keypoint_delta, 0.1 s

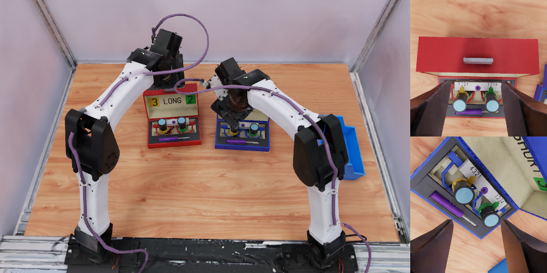R 96 825 583, -8 92 39, 69 -23 69, 59. L -134 765 674, -5 77 63, 100 0 9, 60. Camera 942, -2 85 53, 100 2 0

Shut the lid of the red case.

R506465525486476567533484512 L500500500505500500496500500
